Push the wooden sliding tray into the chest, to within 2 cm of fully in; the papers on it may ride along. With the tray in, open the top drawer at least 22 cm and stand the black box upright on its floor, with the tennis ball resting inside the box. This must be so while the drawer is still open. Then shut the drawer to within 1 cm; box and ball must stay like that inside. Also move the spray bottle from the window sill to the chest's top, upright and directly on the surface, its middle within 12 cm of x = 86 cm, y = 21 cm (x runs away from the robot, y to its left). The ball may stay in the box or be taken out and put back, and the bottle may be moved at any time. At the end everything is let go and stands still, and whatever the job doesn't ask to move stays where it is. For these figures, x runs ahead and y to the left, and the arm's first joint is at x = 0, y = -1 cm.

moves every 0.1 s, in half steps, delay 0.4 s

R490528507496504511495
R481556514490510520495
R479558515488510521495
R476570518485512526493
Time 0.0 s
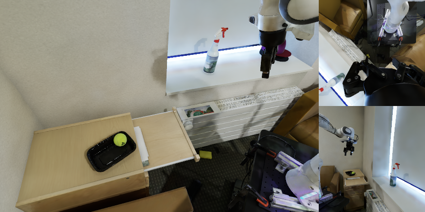C545 R605595390532595493445513418088e669524312

R470576520484514529493
R467576519484514532494
R468582521483514535494
R468584524483514535494
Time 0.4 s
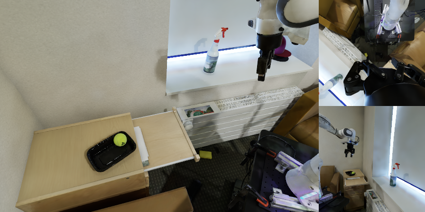C545 R603602392524596488440505420083e669524314

R468580524485514533494
R468582524483514535493
R466584525483516535493
R467580527485514533494
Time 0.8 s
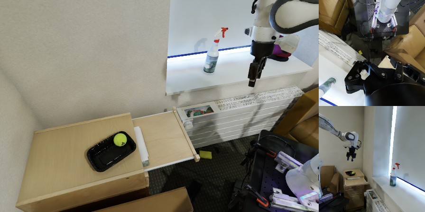C545 R599614395508597479435489425070e667523317

R469584528485516533494
R465586531483516535494
R467582529485514533495
R465584531487514532493
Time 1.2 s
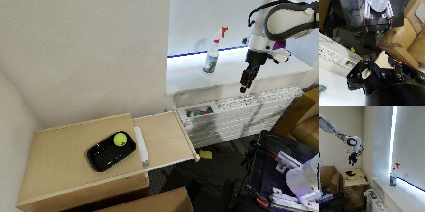C545 R595625397492596472433474431063e665523322

R464586532487514532493
R464582532488514531495
R465586533488514531494
R465590536487514532494
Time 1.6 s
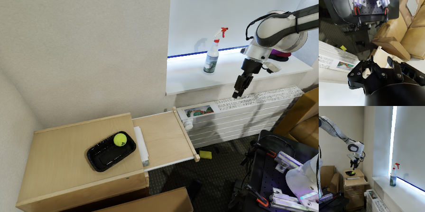C545 R590638401471589464433455441056e657523330

R467584539489514528494
R466586545487514530494
R464586546487514532494
R466580545487512532495
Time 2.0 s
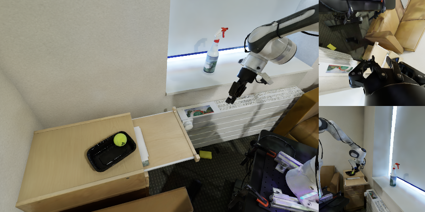C545 R586650403454579460438439451044e648525339

R466584545485512533493
R462586543483512535493
R461580541485512533495
R461584541486512535495
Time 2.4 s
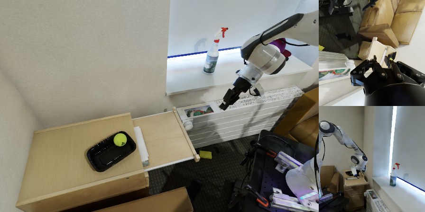C545 R582663406440569460443428460038e636531351

R460586540485514536495
R461582539485514536495
R463586537486514538495
R462588536486514538495
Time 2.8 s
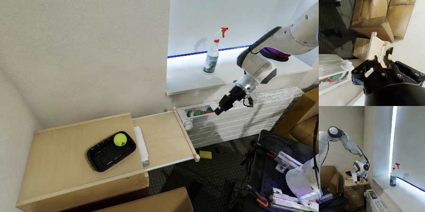C545 R578675410428556460452417470030e627541365

R461584534486514538495
R461586529486514538500
R461588524487516540500
R461588521487516540500
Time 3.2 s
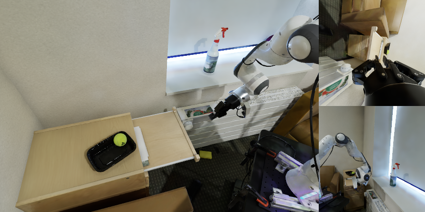C545 R574686412418543461462410479023e623554377

R450582517487516537495
R444570512489516536495
R441556511491514532500
R447542512493512528500
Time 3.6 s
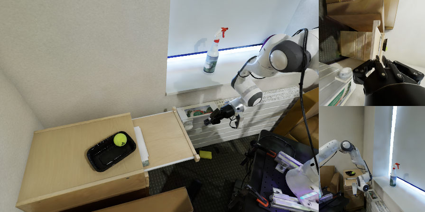C545 R568701413410525465477403490020e623574389

R452524513497508522500
R459510515499508518500
R465500516499506516500
R469494515500506513500
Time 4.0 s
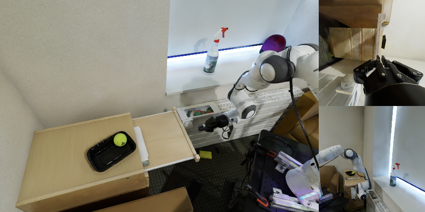C545 R561712411405511470489401498015e624589395

R473492515500506513500
R476492515498506511500
R478494514498506511500
R478494511498506511500
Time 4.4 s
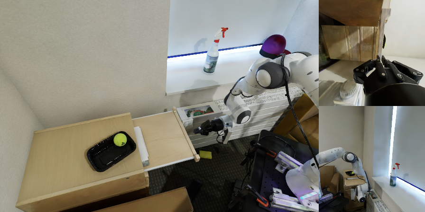C545 R556715411404506471494400499015e624596396

R482494513499506508500
R488492514499506508500
R492492516500506507500
R495492516500506507500
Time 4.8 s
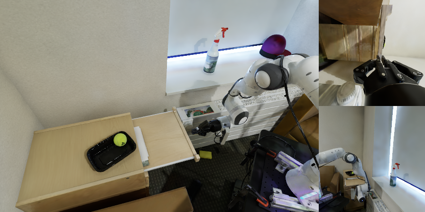C545 R553715410404504471496400500015e624597396

R495492516500506507500
R496492515500506507500
R497492512499504506500
R499496508
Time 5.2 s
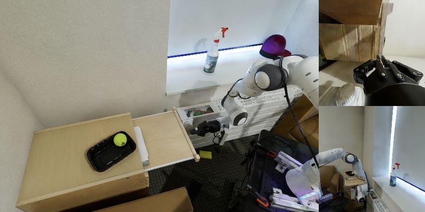C545 R552715410404503472497400500015e623598396

R501498504
hold
hold
hold
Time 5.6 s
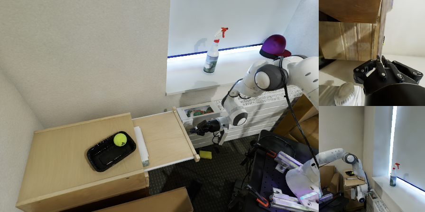C545 R551714412403501474499400501015e624599396

hold
hold
R475498503
R450496507
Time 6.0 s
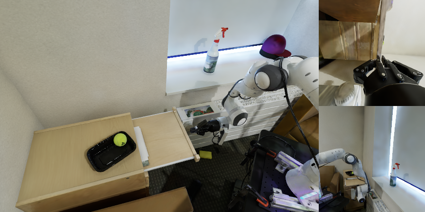C545 R552714412403500474500400501015e624599396

R440496502
R440504497
R444512489500496493500
R449516488498496491500
R433518483498498491500
R413518477497498492500
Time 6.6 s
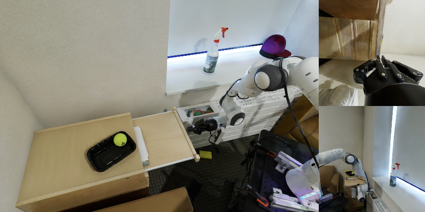C545 R546712413403497475503400500015e623599396

R415516476497498492500
R405516473497496492500
R403516473498496491500
R397516472497496490500
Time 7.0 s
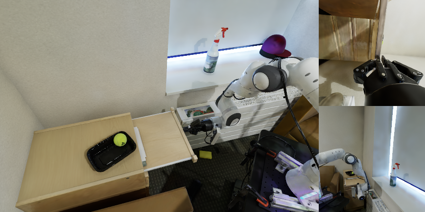C545 R538712411403497475504400499015e620600395

R421516477496498491500
R418516476497498492500
R415516476497498492500
R404516474497498492500
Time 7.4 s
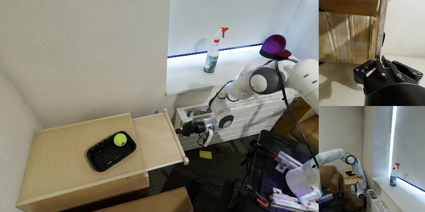C545 R525712408403497475504400499015e616601392

R422516478497498492500
R415514476498498491500
R411514477498498491500
R401514474497498492500
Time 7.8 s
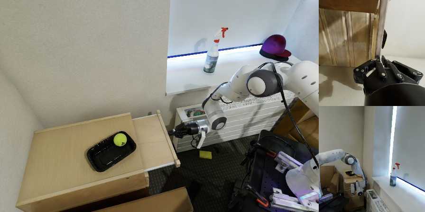C545 R515712405403497475503400499015e611602390

R419514478497498492500
R413514477497498492500
R409514475497498492500
R411514477497498492500
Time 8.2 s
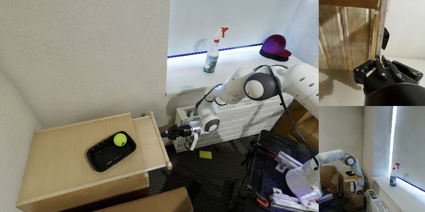C545 R504712402403497475503400499015e607604387

R411514477498498494500
R415514479498498494500
R420514479498498494500
R424514481498498494500
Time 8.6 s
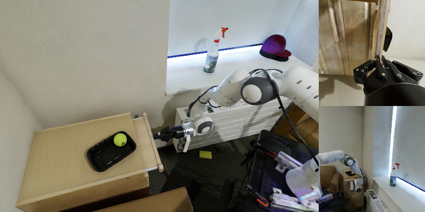C545 R493712399403497475503400500015e603607384

R438514484498500491500
R450514487498500491500
R461514491498500491500
R467514492498498494500
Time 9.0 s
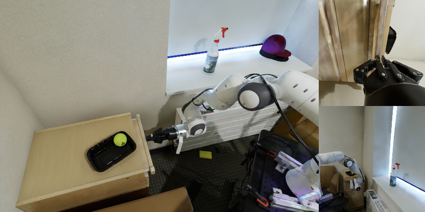C545 R484712396403497474503400500015e600610381

R470514493498500494500
R468514491498500494500
R471512491497500492500
R476512491498498491500
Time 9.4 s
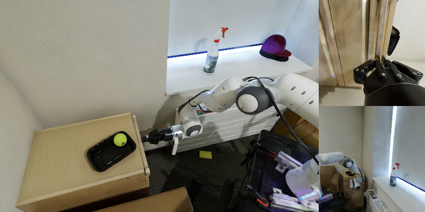C545 R479712395403497474503400499015e598613379

R498512497498498491500
R516514501498498491500
R518514501498498491500
R524522502498498491525
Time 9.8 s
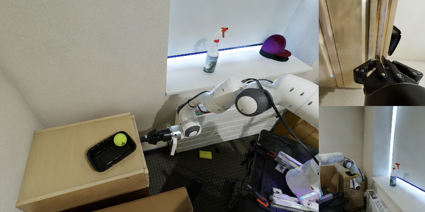C545 R477712395403497474503400500015e598614378

R527526500498498491525
R524524495498498494523
R513524488498496494539
R503520483499496496530e488506487
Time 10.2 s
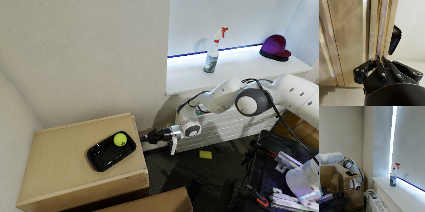C545 R478713397403497475503400500017e598614379

R497516482499494496525e485506483
R488512484500494497520
R481510484500496497511
R477508485
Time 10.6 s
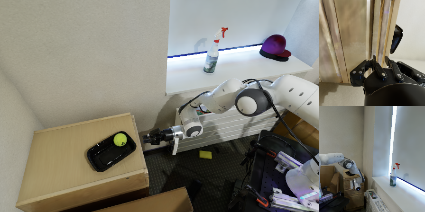C545 R481716397403498476501400501045e598615379

R480508487
R484510489499496496500
R490510493498496494500
R492510493498496494500
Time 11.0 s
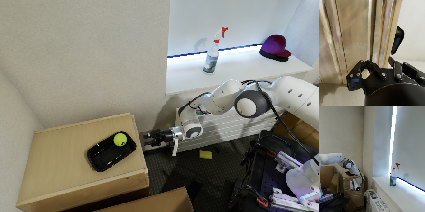C545 R479717396403498475502400500065e598616378

R494510495498496494500
R495510494498496494500
R494510492499496496500
R495508494
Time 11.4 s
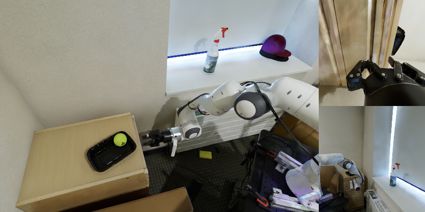C545 R478717396403498475502400500065e597617377

R496506498
R498504501
R501502504
R501502504
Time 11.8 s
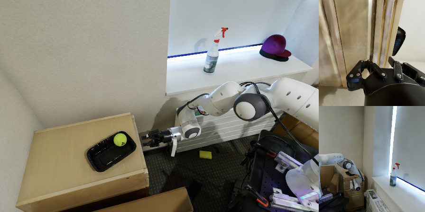C545 R478717395404499474501400500065e596617376

hold
hold
hold
hold
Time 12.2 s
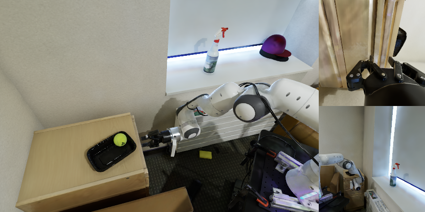C545 R477718394404500473500400500065e596618376

R497502500
R494506499
R490506497
R484504495
R482500493
R481498491
R482496493
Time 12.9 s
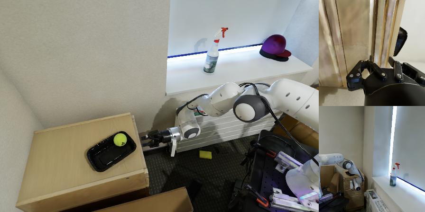C545 R477718395404500473500400500065e596618375

R486494495
R488494497
R490492497
R493486498
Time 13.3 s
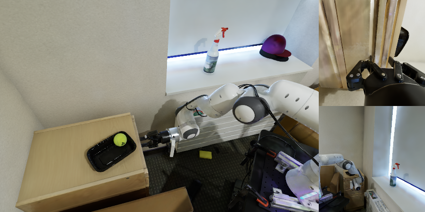C545 R475718394404500473500400500065e595619375

R496482498
R498474497e492466499
R499468498e490458500
R501464494
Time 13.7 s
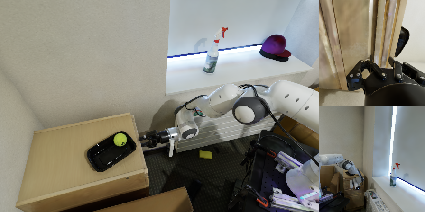C545 R474718394404500473500400500065e595619374

R504462489
R509470488
R510472490
R510472490
